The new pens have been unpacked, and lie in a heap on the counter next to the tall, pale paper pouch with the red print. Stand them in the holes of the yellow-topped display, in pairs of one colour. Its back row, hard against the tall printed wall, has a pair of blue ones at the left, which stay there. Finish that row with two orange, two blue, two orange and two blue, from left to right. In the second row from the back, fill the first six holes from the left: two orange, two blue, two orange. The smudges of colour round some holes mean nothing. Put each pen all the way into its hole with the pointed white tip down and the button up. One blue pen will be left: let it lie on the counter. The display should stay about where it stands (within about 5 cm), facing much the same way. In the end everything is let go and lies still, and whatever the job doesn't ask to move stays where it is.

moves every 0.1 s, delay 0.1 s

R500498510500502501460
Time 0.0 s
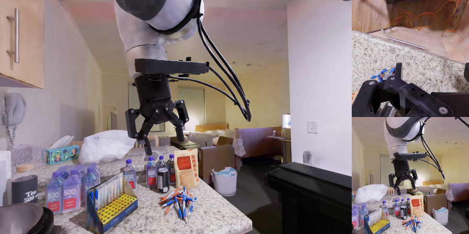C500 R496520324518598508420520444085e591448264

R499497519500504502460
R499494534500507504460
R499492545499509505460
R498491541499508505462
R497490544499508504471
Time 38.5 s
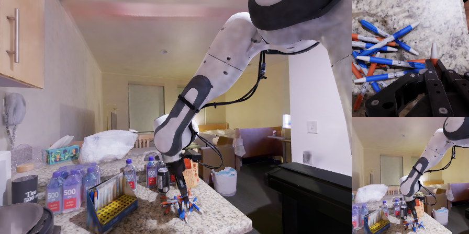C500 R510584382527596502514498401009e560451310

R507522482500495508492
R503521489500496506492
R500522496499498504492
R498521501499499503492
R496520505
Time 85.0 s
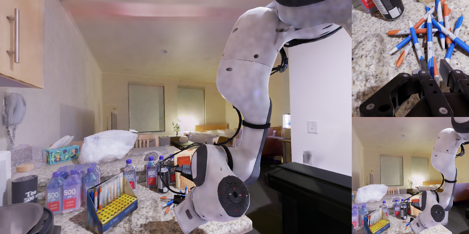C500 R509589382477557579595532504024e563448302

hold
hold
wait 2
R498497506498501493500
R495494511496502486500
R492492516493501480500
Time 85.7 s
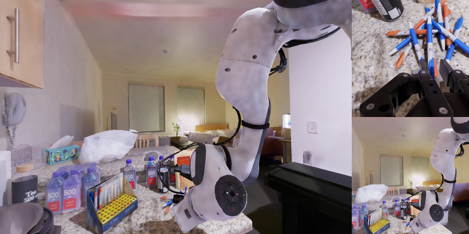C500 R509589383480558579596529502024e563448302

R490491518491500478500
R490491520487498478500
R490492521485496478500
R488492522482493483500
R487493523479490487500
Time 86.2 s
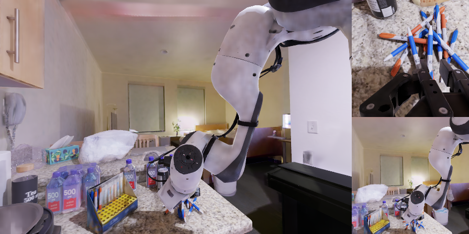C500 R506584390499571571600502499024e563449303

R487495522478487493500
R488498521478485496500
R491500516484488498500
R493507510488490500500
R493512504491491501500
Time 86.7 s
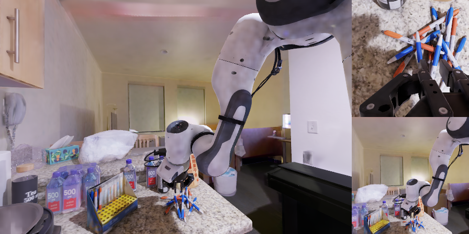C500 R503582397499586551599494510024e563450307

R494514501492492502500
R495514500493493502500
R495512501494494502500
R494511501495495502500
R494510501495495502500
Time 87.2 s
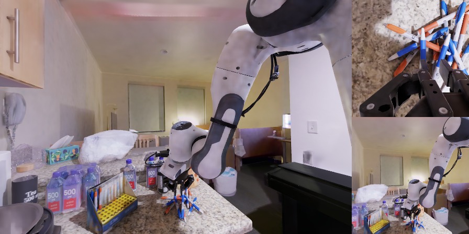C500 R502586399495591542598498518024e562451311

R494508500496495501500
R495505499498496501500
R495502499499497501500
R495500498
R495499498
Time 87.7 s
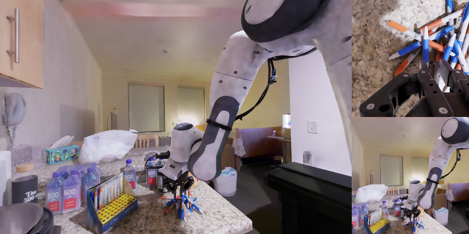C500 R502589399493592538598499520024e561452314

R496499498
R497500499
hold
hold
hold
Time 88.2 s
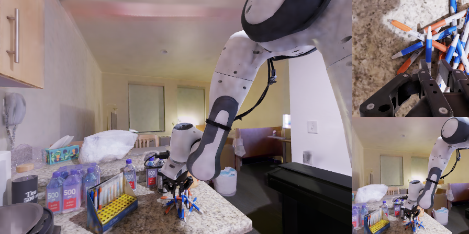C500 R501589399491592538598500522024e561452314

hold
R498508504
R497514507
R496518510501501500500
R497519511
